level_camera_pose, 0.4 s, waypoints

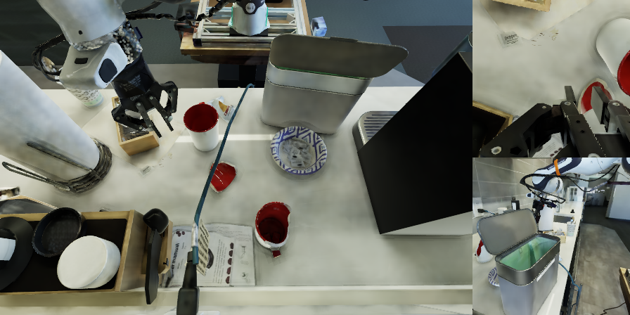R -166 405 284, 16 98 -13, 84 -7 54, 26. Camera 557, 0 89 46, 100 0 0
R459601321516598487584493554026

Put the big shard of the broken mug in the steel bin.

R478615301532594485568488572026
